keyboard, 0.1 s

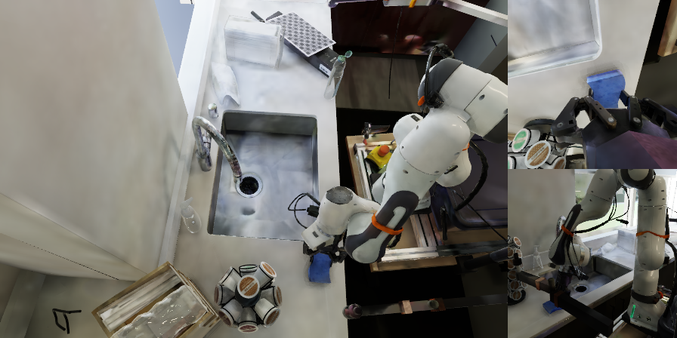R 233 1138 223, 0 95 -32, 96 -9 -27, 65. Camera 1162, 0 89 45, 100 0 0

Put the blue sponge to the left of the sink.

> f1 x34
